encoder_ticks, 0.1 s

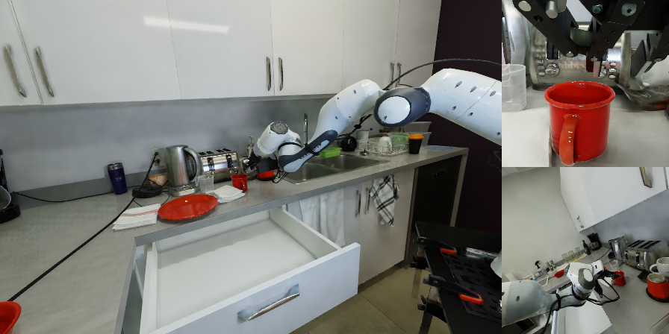R joints -8 55 -5 -65 -48 166 62, 913 -166 125, 70 -37 -61, -47 -88 -1, 37. Camera 371 700 380, 51 -83 -24, -86 -50 -8
1959,2674,1993,1311,1501,3933,2752,37

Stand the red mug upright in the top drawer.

1953,2693,2011,1343,1513,3913,2725,37
